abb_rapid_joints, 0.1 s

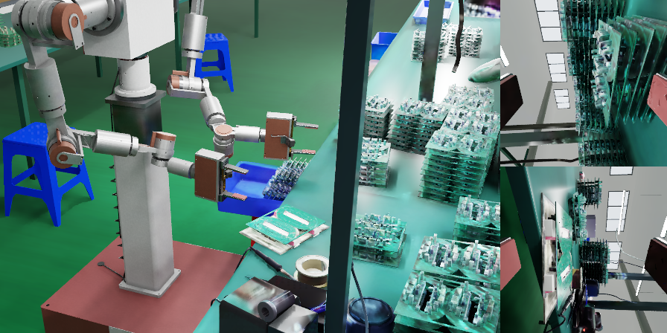R joints 91 -99 -129 -67 -109 47 21, 429 -121 72, 99 -8 -6, 6 -2 100, 84. L joints -89 -107 138 -62 106 68 -15, 572 145 141, 96 27 -5, -5 0 -100, 84. Torso joints 140. Base. Camera 1069 -1702 918, -33 85 -42, 93 36 0
T_ROB_R: MoveAbsJ [90.5,-99.2,-128.7,-66.6,-108.8,47.0,21.3], vmax, fine, tool0;
T_ROB_R: g_MoveTo 84.0;
T_ROB_L: MoveAbsJ [-88.6,-107.1,137.6,-61.5,106.2,68.3,-15.4], vmax, fine, tool0;
T_ROB_L: g_MoveTo 84.0;
Set_torso [140.0];
Set_base [0.0,0.0,0.0];

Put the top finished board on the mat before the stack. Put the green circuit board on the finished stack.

T_ROB_R: MoveAbsJ [90.8,-99.4,-128.7,-66.4,-108.8,47.7,21.3], vmax, fine, tool0;
T_ROB_R: g_MoveTo 78.0;
T_ROB_L: MoveAbsJ [-88.6,-107.1,137.6,-61.5,106.2,68.4,-15.7], vmax, fine, tool0;
T_ROB_L: g_MoveTo 79.0;
Set_base [0.0,0.1,0.0];
